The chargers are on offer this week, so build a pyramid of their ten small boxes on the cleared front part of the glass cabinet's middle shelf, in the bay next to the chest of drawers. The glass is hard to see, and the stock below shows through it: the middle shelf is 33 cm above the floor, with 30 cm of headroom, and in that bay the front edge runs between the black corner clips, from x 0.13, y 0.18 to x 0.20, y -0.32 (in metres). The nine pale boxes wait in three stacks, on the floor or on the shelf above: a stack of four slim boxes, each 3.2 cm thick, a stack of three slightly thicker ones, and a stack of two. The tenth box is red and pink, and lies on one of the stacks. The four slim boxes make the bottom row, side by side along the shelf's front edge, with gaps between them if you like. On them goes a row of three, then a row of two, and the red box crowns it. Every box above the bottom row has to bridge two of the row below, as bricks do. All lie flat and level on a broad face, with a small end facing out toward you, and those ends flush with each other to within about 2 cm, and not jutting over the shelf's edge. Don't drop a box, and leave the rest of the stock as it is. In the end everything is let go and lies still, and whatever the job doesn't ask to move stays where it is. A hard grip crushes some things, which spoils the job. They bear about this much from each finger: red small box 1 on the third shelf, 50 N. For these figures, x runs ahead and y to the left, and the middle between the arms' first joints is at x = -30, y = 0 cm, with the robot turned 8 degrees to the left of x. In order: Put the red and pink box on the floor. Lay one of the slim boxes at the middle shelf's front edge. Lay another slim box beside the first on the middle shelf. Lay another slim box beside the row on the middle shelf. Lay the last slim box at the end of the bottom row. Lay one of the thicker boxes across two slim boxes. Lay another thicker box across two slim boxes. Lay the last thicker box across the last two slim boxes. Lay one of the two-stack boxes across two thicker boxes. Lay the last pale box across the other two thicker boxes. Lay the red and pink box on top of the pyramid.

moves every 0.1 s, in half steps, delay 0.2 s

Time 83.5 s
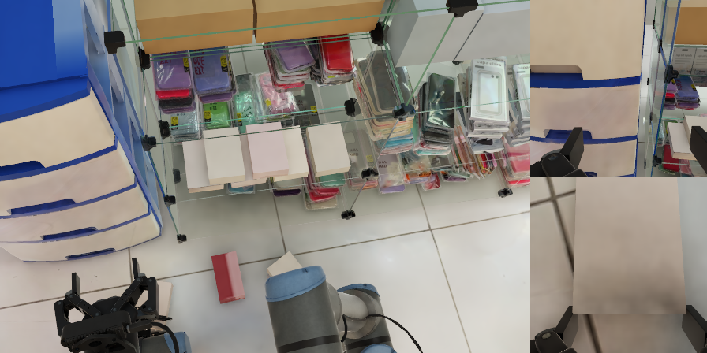C568 R434880290505592538599500488088 L444709295476532592597500525088

R504500533514500498500
R503498529512500497500
R501498526512500499500
R502498518508500501482
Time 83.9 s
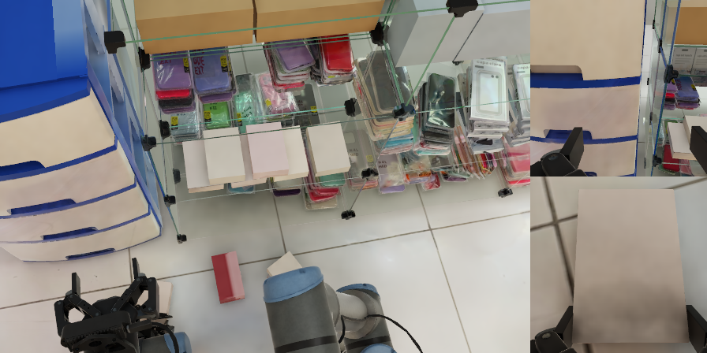C568 R434880295506589546599499488088 L444709295476532592597500525088

R501498512504500500482
R500496504500500500482
R501494504500500500489
R507484505500500500491
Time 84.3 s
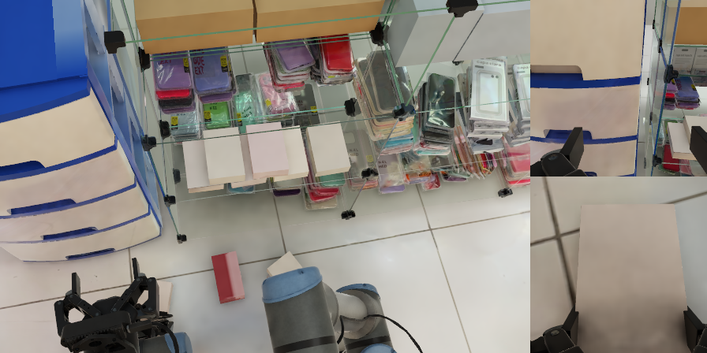C568 R434879298506586550599500488080 L444709295476532592597500525088

R515472506500500500491
R535454512500500500491
R550444516
R576428523500498500490
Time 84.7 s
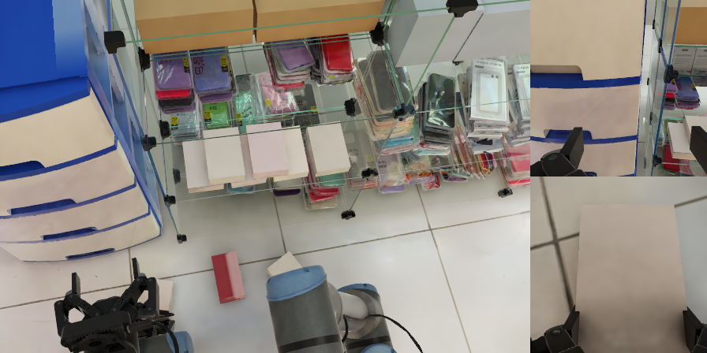C568 R436877299506586550599500488079 L444709295476532592597500525088

R591420529500496500490
R603416535500494500490
R603418535500492502490
R603420535500492500490
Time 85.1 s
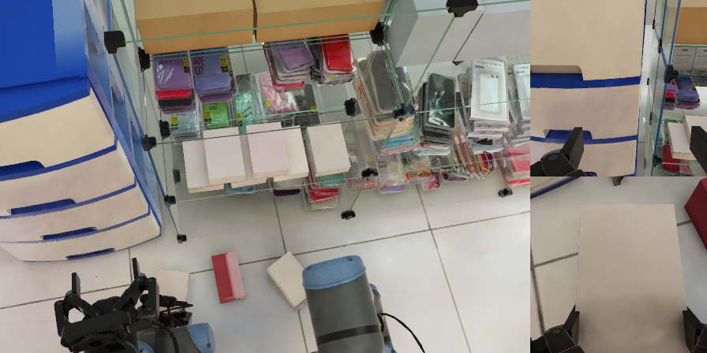C568 R450864303506587550599499490079 L444709295476532592597500525088

R603420535500492500490
R602420537502492500490
R602420537502492502490
R602422537502492500490
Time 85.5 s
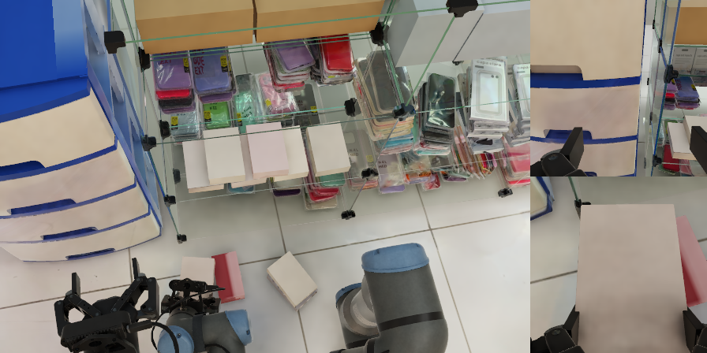C568 R469850309503587550600499495079 L444709295476532592597500525088

R602422537500492500490
R602420537500492500490
R602418537500492502490
R602418537500494500490
